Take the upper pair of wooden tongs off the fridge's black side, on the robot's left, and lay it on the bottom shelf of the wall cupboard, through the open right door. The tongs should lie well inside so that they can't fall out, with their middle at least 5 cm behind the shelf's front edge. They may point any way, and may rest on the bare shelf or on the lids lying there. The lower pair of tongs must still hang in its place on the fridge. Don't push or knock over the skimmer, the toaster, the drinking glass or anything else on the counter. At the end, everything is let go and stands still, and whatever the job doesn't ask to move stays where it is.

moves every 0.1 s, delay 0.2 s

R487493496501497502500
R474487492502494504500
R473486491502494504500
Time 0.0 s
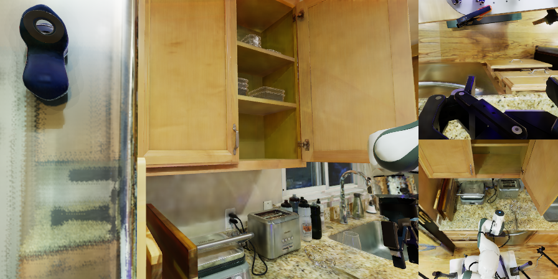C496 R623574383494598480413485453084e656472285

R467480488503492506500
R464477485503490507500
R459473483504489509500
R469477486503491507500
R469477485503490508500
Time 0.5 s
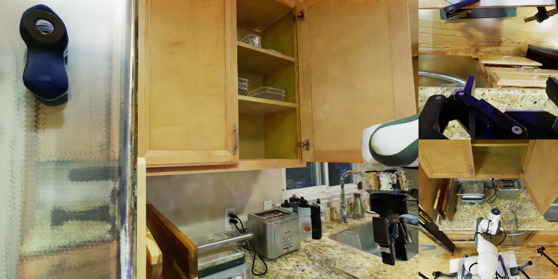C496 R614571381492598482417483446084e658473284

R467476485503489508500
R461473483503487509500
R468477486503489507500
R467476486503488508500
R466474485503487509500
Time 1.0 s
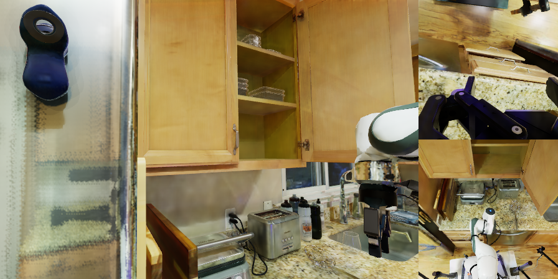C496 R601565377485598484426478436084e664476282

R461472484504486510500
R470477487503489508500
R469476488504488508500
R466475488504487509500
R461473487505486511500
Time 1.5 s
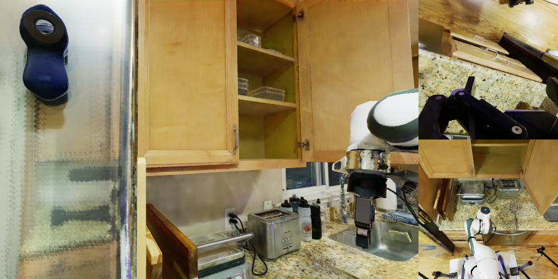C496 R587557372478596486439475425084e669478283

R457471487506485512500
R456471487506484512500
R458472488506485512500
R452468487506483513500
R447465486507480515500
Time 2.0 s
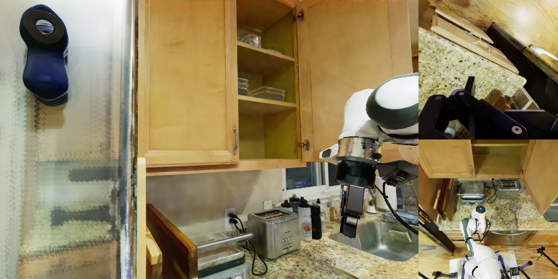C496 R573548367470594485456473414084e673479287

R441462484508478516500
R438461484508478516500
R437460484507478516500
R436460485507477515500
R435460485507477515500
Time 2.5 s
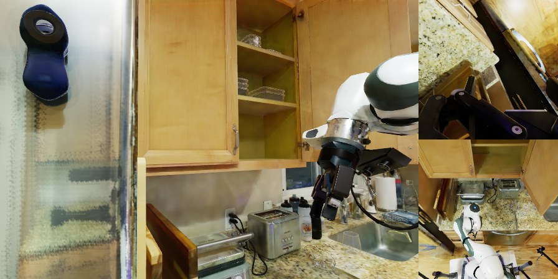C496 R555536360457589484484475405084e676478295

R434459486507477515500
R432457486507477516500
R431456486507477516500
R430455487506478516500
R429454487506479515500
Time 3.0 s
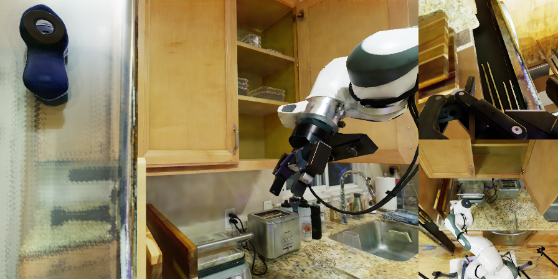C496 R535523353447582479512482402084e672473305

R432455488506481514500
R435457489506483512500
R444463492505486510500
R452468495504488509500
R467478499502492506500
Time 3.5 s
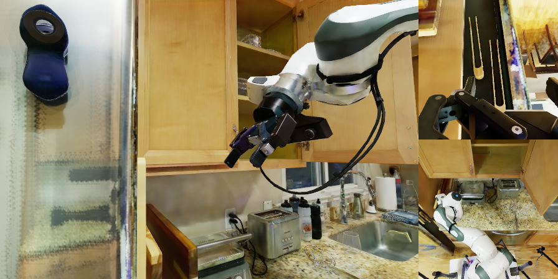C496 R510507345440574469540495409084e659467316

R480486502501495504500
R489491503500497503500
R495493502500498503500
R497493501500498502500
R498493500
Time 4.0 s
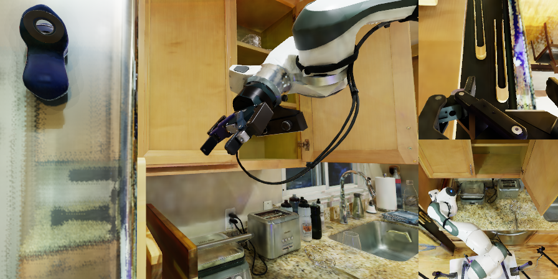C496 R501502344439572467547499412084e651465319

R498495500
R498497500
hold
hold
hold
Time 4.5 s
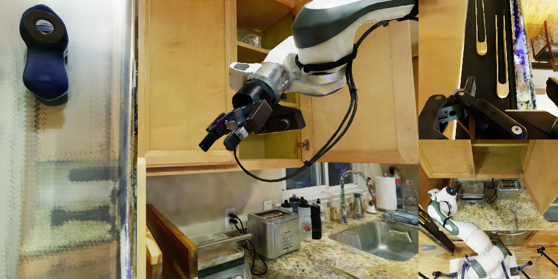C496 R500500345438571467548500412084e651465319

hold
hold
hold
hold
R488503493
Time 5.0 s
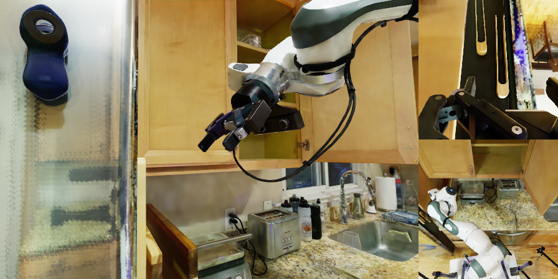C496 R500500344438571466548500412084e650465319

R476505485
R475505486
R467508483
R461510483
R462509483501503501500
R460511482500503501500
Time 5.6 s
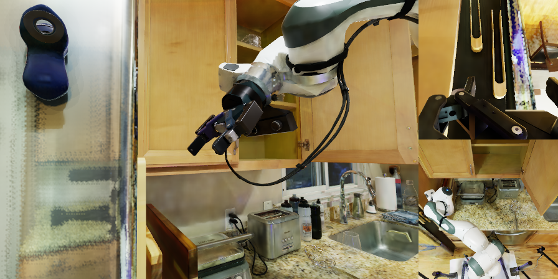C496 R495502340440571464550499414084e646464320

R459513482500504501500
R461512484500504501500
R464512485500504501500
R470508489500504501500
R476505492500505501500
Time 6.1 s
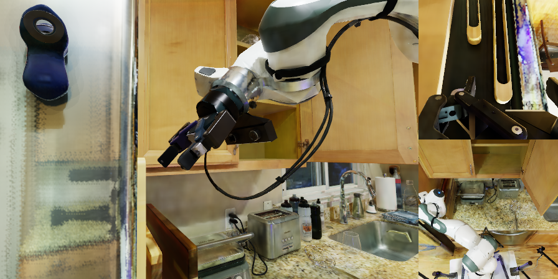C496 R482507332440571464552500414084e636464320

R482501496500505501500
R487498497500505501500
R491497499500504501460
R493497499499504501460
R494498500499504501460
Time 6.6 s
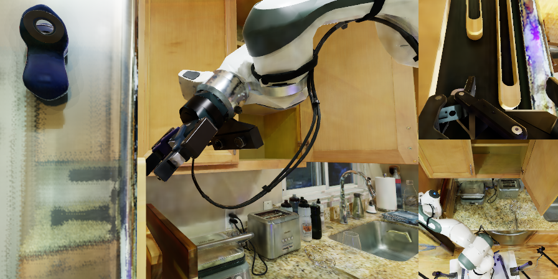C496 R475510329440572464551500414083e630464320

R495498500499504501460
R495499500500504501460
R496499500500504501460
R496499500500504501460
R498500500500503500466
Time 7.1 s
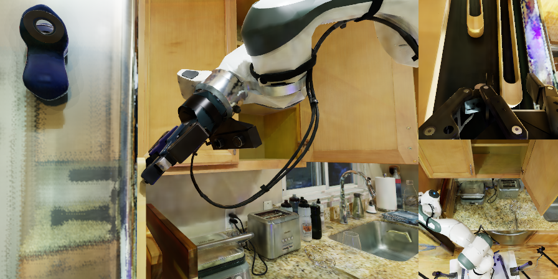C496 R475509329439571464551500414038e629464320

R499501501500502500475
R499501501501501500475
R499501501501501500475
hold
hold
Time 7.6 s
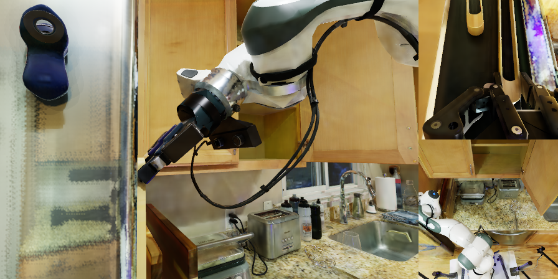C496 R474509329439571465549499413025e629464320

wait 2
R505501504
R511500507
R521496512
R531492517
R542485521
R551480522
R554478520
R552478517501498499490
R540488510501498498490
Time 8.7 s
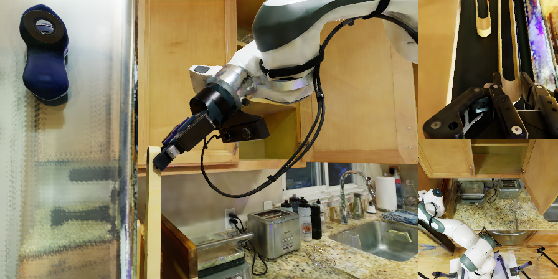C496 R480503335437570467546500411025e634464320

R530497504501497498490
R521505500501497497490
R516509500502498497490
R515509500502498497490
R514507501502498497490
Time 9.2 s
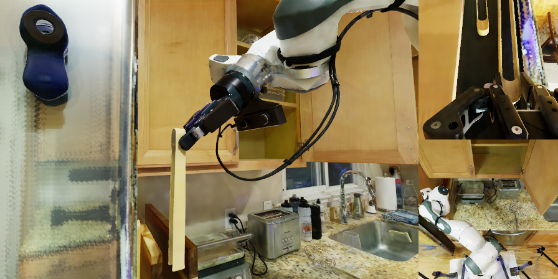C496 R488497339436569466546500411025e642464319

R513504500
R510501500
R507500500
R503500500
R501500500
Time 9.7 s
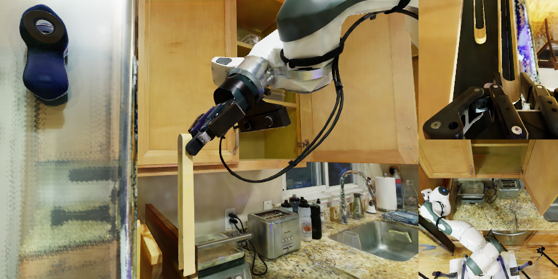C496 R491499339438571466548500412025e643464319

hold
R498500501
R498500501
R498500501
R498500501
R498500501
R498500500
R498500500
R498500500
R508498511503498498490
R518496523507496496490
R519494524507496496490
R523491528509494495490
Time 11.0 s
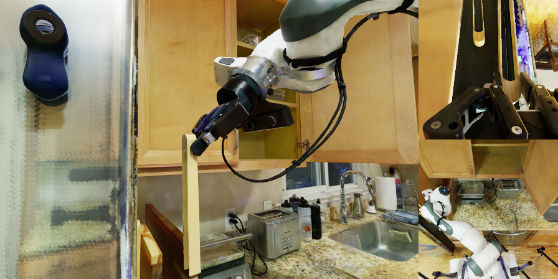C496 R492500339439572466548500412025e644464319

R527490530511492494490
R529490532513491493490
R530489535514491493490
R530490536515490492490
R526491533514490493490
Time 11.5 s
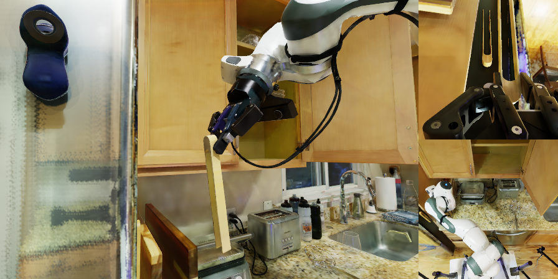C496 R502499350448581472553505416025e645464319

R525492534515490492490
R524493535515489491490
R520494531514490492490
R519494533514490491490
R519495536515489490490
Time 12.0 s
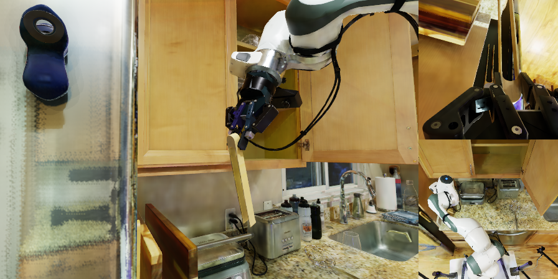C496 R515497363460590483562513423025e645464320

R515495531513490492490
R516495533514489491490
R518495536515489490490
R515495530513490492490
R515495532514490491490
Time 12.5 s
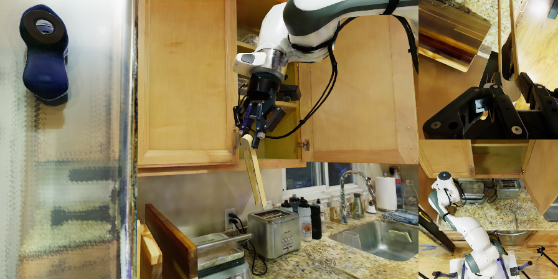C496 R525496377474597498573518434025e643464320

R518495534515489490490
R514495529513490492490
R515495531513489491490
R517496534514488490490
R514496529512490491490
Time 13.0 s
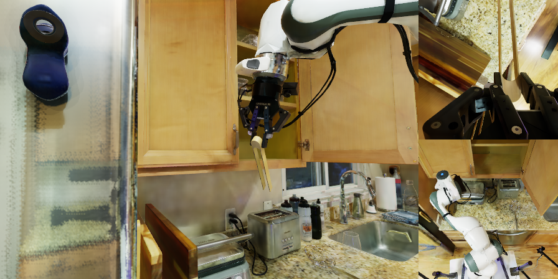C496 R533496388484598513580520444025e642464320

R514497531513490491490
R516497533514489490490
R513498529513490491490
R513500531513489491490
R513501534515488491490
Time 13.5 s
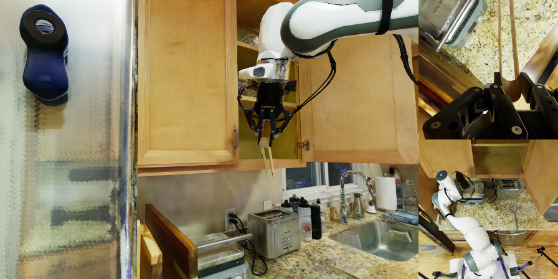C496 R542494402496595530588517456025e642464320

R510501532514489493490
R511502533514488493490
R513501535514487493490
R513501532513488493490
R514501534513488493490
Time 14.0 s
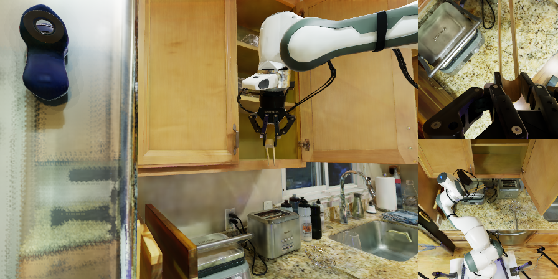C496 R549494416505589545594511467025e642464320

R514502536513488493490
R514502538513487493490
R514502539513487494490
R513502540512488494490
R513502540511488494490
